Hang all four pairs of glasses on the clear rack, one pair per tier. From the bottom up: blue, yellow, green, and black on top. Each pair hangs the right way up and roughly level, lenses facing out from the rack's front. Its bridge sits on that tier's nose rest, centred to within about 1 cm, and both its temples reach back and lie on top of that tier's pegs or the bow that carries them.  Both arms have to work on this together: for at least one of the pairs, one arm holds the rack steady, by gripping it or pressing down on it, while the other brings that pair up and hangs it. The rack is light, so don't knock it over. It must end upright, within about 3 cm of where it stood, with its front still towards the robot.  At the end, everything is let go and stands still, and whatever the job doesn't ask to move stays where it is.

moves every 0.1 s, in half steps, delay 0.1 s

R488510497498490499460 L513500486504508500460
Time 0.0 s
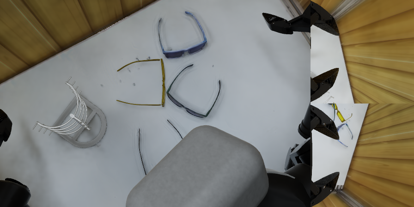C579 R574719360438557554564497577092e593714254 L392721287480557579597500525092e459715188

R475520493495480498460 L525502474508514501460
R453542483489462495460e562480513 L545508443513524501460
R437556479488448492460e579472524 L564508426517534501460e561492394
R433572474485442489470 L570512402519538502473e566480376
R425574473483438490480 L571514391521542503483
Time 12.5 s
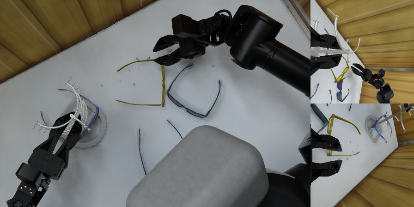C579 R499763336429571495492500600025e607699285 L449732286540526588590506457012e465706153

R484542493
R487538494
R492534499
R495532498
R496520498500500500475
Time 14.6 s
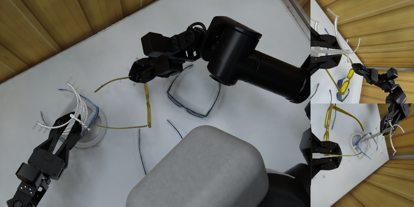C579 R480744308431570482479504598002e599701287 L449732286540526588590506457012e465706153

R480472456499492502498
R491488481
R495492491
R499496497
R499498497
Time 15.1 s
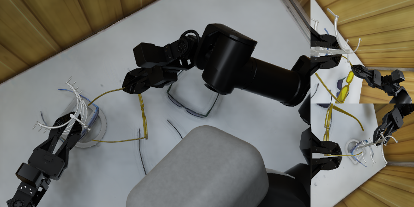C579 R478741305431570480476505597002e595704285 L449732286540526588590506457012e465706153

hold
R499498497
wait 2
R484500491499506502498
R471502487499512502498
R449506473499522502498
R433510468499528502498
R430504460498530504498
R438502468498534504498
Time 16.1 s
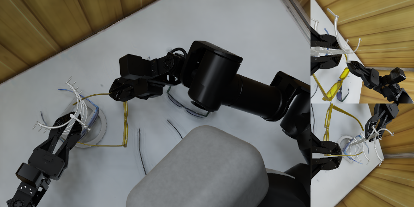C579 R464743300428569498501503600002e582711274 L449732286540526588590506457012e465706153

R448498474498534504498
R455498478498534504498
R469498491498534504498
R482502492497534501498
R490504502498536499498
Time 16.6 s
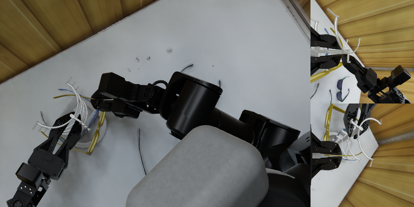C579 R456742298429568521532503595002e569716258 L449732286540526588590506457012e465706153

R490504502497536501498
R492506512497532501498
R495508520500532500498
R494510519502520501498
R492516512502508501498
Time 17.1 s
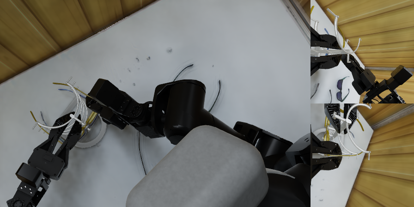C579 R453742301435566537553505585002e566716253 L449732286540526588590506457012e465706153

R498514505e513500521
R502508501e511500520
R505504504
R503504503
R501504503
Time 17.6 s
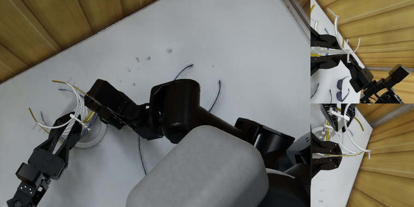C579 R452744301436566538554504584002e568716256 L449732286540526588590506457012e465706153

R502504501
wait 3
R497510501499498502498
R495518502
R497526501498496499498
R496524500e518496539
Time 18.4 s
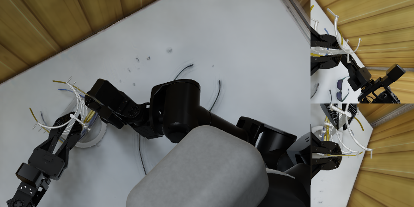C579 R452747301434566537553505585002e569716258 L449732286540526588590506457012e465706153

R497522503500496500498e521494542
R500522504
R498512499500498500514
R499506497500498500512
R500502500500500500510e506496520
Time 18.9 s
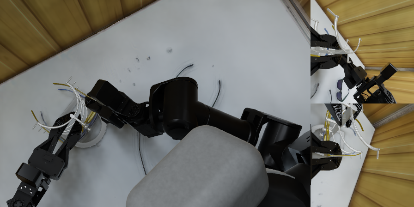C579 R451751301434566536551505586010e572715262 L449732286540526588590506457012e465706153

Re504496520
hold
hold
hold
hold
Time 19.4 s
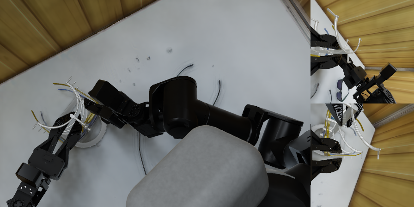C579 R451751301434566536551505586013e573715264 L449732286540526588590506457012e465706153

hold
hold
hold
hold
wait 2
R511488494 L500500500500500500521
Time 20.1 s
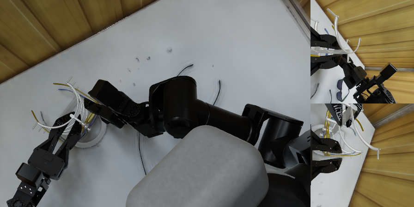C579 R451751302434566536551505586013e574715264 L449732286540526588590506457012e465706153

R525476487 L500500500500500500521
R547456479 L502494501502500501517
R562444473e543500491 L503488503502500501508
R586460475500496500512e575494499 L495486482
R604482483501494498512 L482484461e494478469
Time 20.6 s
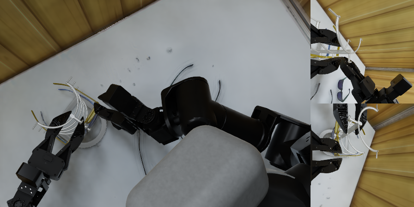C579 R464742296433566535550505586016e585713262 L449732285540526588590506457031e465705151

R620508490500494496510 L464478429e498466451
R624520492499492497500 L455472410
R630528494502492496500 L448474400499498502540
R632530493502492495500 L446476399499498502540
R630530488501490494500 L442486404499498502540
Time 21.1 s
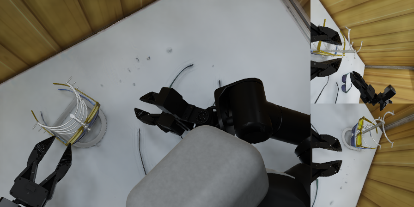C579 R494746294432567531544504590026e617699263 L440726264541525587590506456056e466697141

R632532489499490493500 L440494409499498502536
R632532489499492493500e611358493 L450498430499498502525
R635534488499492493500e589350496 L462498448499498502516
R620544486499492493500 L481498474500498500507
R609556487500492491500 L491500491
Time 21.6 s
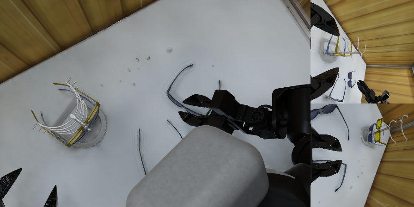C579 R524752293432568526538502593026e642671263 L430725248540526588590506457091e468692136

R568554489499496493500
R535548491
R506524496
R501508498e499508487
hold
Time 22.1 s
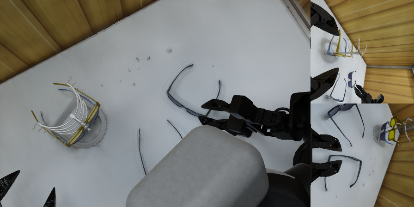C579 R533761292434571525536502593026e645664262 L430725248540526588590506457091e468692136

hold
hold
hold
R493516501
R485534504
R487544505
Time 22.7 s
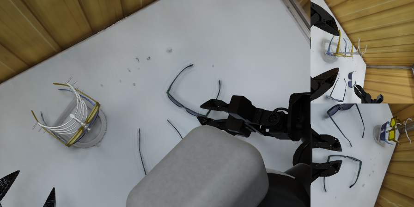C579 R532764292434571525536501593026e644667261 L430725248540526588590506457091e468692136

R487540505
R492536503
R493532501
R497518501497500501474
R498506499497500501474
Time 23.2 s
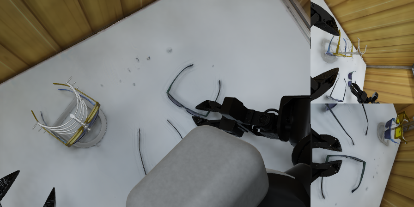C579 R530772293433571524536502593018e642675258 L430725248540526588590506457091e468692136

R499502502500502500482e500504491
hold
hold
hold
hold
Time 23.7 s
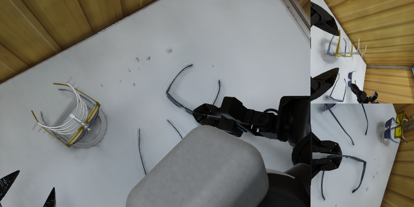C579 R530772293433570525537502593004e642674258 L430725248540526588590506457091e468692136

R503480499
R503458499
R491416500502494501496
R486390496504490502496
R461386485507466503496e511436553
R443402466507444503496e495452570
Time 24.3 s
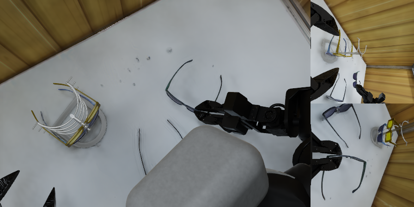C579 R526751289430570513520502598004e643664269 L430725248540526588590506457091e468692136

R429424468512434508496
R424444468515428507496
R427460467514426504496
R419456466513424506496
R406446465514420508496e420632528
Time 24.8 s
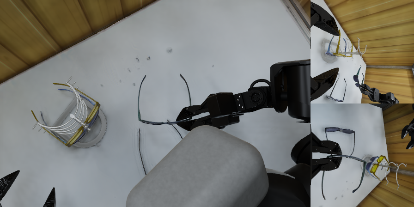C579 R512741280430569479467495594004e634667283 L430725248540526588590506457091e468692136

R402444465513420510496e393624548
R405446466513422510496
R414452468514426508496
R410462480512436508496
R406470491510442507496
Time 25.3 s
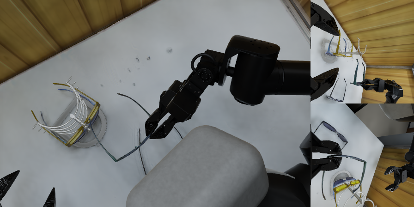C579 R492730270453569445416485552004e609689294 L430725248540526588590506457091e468692136

R423486510506466505496
R442496522504490502496
R473504516e469510501
R489500504e487508494
hold
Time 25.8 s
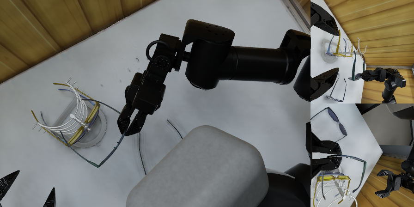C579 R480728272461570440410482539004e590693301 L430725248540526588590506457091e468692136

hold
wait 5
R485502509
R471504516
R449508530502502501496
R436510539504504502496
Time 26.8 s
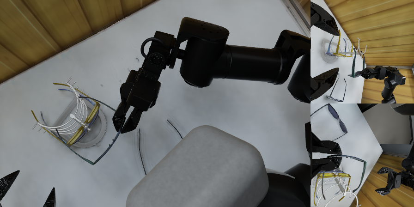C579 R474729275460570441410482539004e585694301 L430725248540526588590506457091e468692136

R433506542502508501496
R435500543501510503496
R443500538501508503496
R452500533502508501496
R465504524502506501496
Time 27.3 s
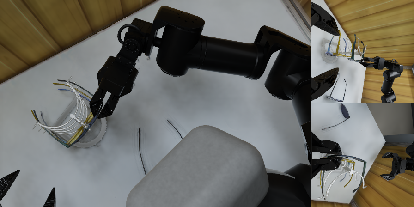C579 R459730286455570445413480545004e573694302 L430725248540526588590506457091e468692136

R476506515503506503496e484508491
R490506507e495510491
hold
hold
hold
